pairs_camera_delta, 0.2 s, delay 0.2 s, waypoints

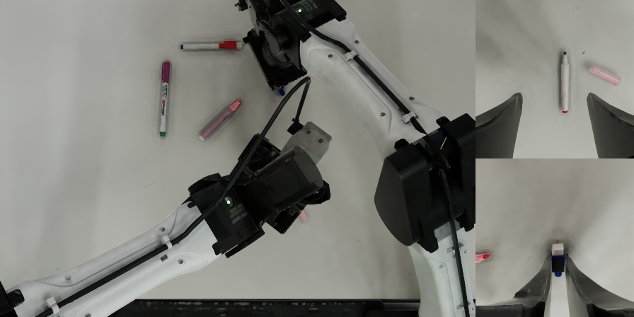R 71 -143 773, -12 -4 99, 89 -45 9, 12. L 50 50 697, 33 -22 92, 79 60 -14, 67. Camera 752, 0 -19 -98

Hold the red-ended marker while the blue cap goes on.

R: position x=-2 y=-10 z=-28 rotation rx=+3.1 ry=-1.5 rz=+0.3 grip=-12 | L: position x=+13 y=-1 z=-2 rotation rx=-0.7 ry=+0.1 rz=+0.4 grip=+1
